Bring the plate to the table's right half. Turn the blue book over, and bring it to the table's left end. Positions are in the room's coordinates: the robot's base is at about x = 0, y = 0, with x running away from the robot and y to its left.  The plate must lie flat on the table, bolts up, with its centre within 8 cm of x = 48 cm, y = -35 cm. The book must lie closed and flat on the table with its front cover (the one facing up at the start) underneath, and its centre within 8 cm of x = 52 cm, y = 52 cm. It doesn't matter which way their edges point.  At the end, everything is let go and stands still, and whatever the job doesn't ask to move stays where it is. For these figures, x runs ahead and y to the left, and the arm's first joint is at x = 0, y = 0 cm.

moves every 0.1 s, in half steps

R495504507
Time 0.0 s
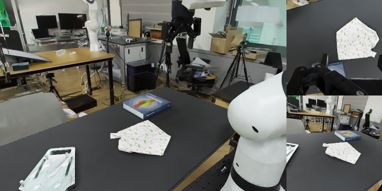C524 R534534426503599511411508455086e595476317

R490510515501498502500
R478524535503494501500
R465534554504490503500
R457546568504488503500
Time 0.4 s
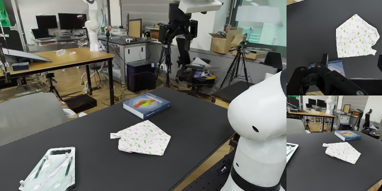C524 R531537430502599512412507453086e593474320

R454550576504484503500
R453552579504484503500
R453550579505484504500
R453546582506484503500
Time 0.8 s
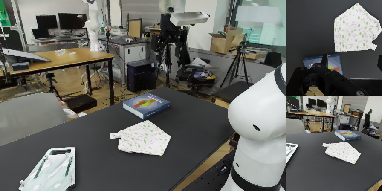C524 R524546440499599515415507449086e588470328

R453544582506482503500
R464530564504486503500
R463530567503486501500
R459530572505486502500
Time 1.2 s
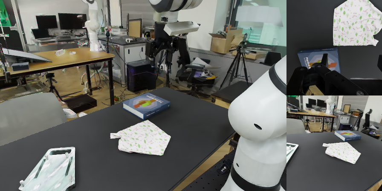C524 R519552449497599516417507444086e583468337

R454534581506484503500
R461528568505486502500
R460532571504486503500
R457532573504484503500
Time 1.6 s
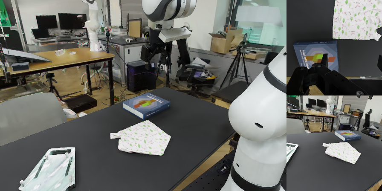C524 R513558458495598519420507440086e578466346

R452538580505484502500
R459530567504486503500
R458532570504486503500
R453534574505486504500
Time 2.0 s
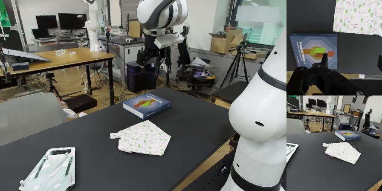C524 R508564467494598521424509436086e572466356

R449538579506484506500
R456530566503488505500
R455534569503488505500
R451534574503486505500
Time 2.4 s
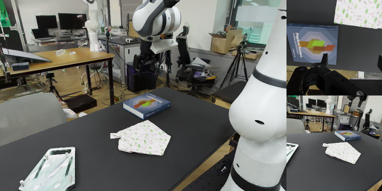C524 R503570476491597522427509432086e567468365

R447538580506484506500
R457530568505488504500
R456534571505488504500
R452534575505486504500
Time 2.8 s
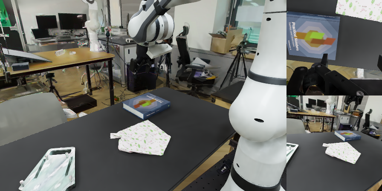C524 R497576484489597523431509428086e561471373

R446538583506484506500
R456530571505488504500
R455534573505488504500
R455536578506486506500
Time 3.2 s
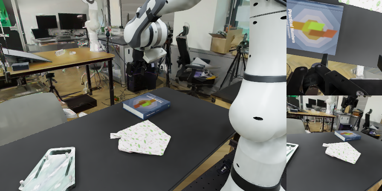C524 R492581492487596524434509425086e556475381

R450538585506484506500
R459532572506488506500
R455534573506488506500
R450536576506486506500
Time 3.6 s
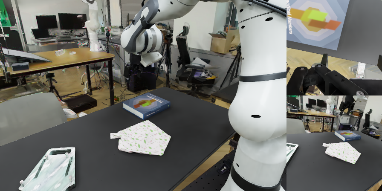C524 R486588502484595525439510422086e551481390

R445538584506484506500
R454530572506488506500
R453534577506488506500
R449536579506486508500
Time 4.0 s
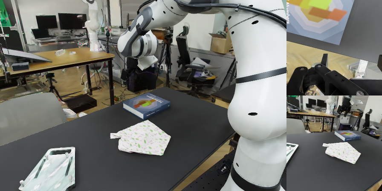C524 R481594510481595526443511419086e547488398

R446540585506486508500
R454532572506488508500
R453538574506488508500
R452542575506486508500
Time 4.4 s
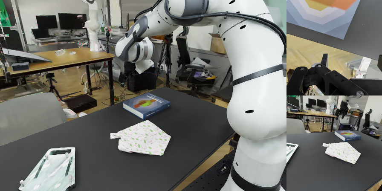C524 R476600519479594527447512416086e544497406

R447548580506486508500
R458538565506488506500
R459546564506488506500
R460550562506488508500
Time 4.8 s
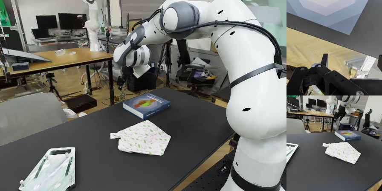C524 R471608526476593528451513414086e541507412

R460550562506488508500
R467542554506490506500
R472536549506490506500
R472530542506492506500
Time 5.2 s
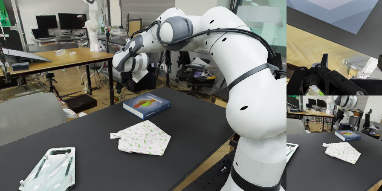C524 R468616531474592528454514412086e540517417

R477524537504492507500
R478520532503492505500
R484516529503492505500
R485510524503494505500
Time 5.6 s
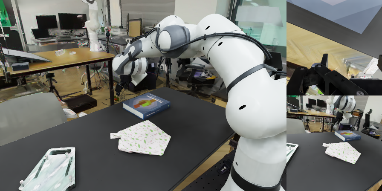C524 R466620534472592529455514412086e539523419

R486510521502494504500
R487508518502494504500
R487508518502494504500
R491506516502494504500
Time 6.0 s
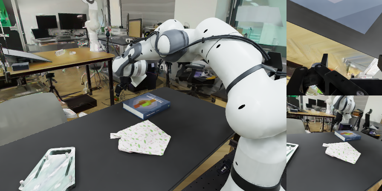C524 R465622536472591529456514411086e539526420

R491502514501494502500
R492498511
R494494510
R495494507
